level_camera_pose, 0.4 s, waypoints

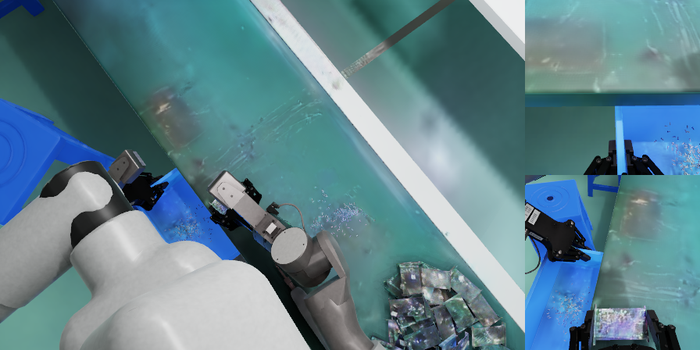R -69 1048 187, -52 70 49, 67 -2 74, 63. L -216 1142 237, 61 67 42, 61 -6 -79, 9. Camera 1081, 0 98 22, 100 0 0
R483762297448570549567498574063 L446785309561567542561494421009

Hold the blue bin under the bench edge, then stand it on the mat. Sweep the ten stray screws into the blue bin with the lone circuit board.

R500763288452571552574500567049 L446785309561567542560494421000
